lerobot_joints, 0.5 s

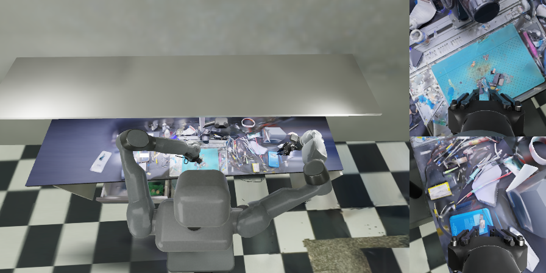R joints 62 27 -137 58 57 12 -65, 467 -559 56, 11 31 -95, 94 -35 -1, 20. L joints -53 -79 107 -103 -160 26 -38, 410 10 45, 13 -6 -99, -46 -89 -1, 21. Camera -81 -47 1355, 47 0 -88, -1 -100 -1
{"right_j1.pos": 61.5, "right_j2.pos": 26.9, "right_j3.pos": -137.4, "right_j4.pos": 58.0, "right_j5.pos": 56.7, "right_j6.pos": 12.0, "right_j7.pos": -64.5, "right_grip.pos": 23, "left_j1.pos": -52.6, "left_j2.pos": -78.7, "left_j3.pos": 106.8, "left_j4.pos": -102.8, "left_j5.pos": -160.4, "left_j6.pos": 25.8, "left_j7.pos": -37.6, "left_grip.pos": 23}

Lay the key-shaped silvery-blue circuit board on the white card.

{"right_j1.pos": 61.5, "right_j2.pos": 26.9, "right_j3.pos": -137.5, "right_j4.pos": 58.0, "right_j5.pos": 56.7, "right_j6.pos": 12.0, "right_j7.pos": -64.5, "right_grip.pos": 23, "left_j1.pos": -41.0, "left_j2.pos": -70.8, "left_j3.pos": 92.5, "left_j4.pos": -102.3, "left_j5.pos": -166.3, "left_j6.pos": 19.5, "left_j7.pos": -57.4, "left_grip.pos": 22}
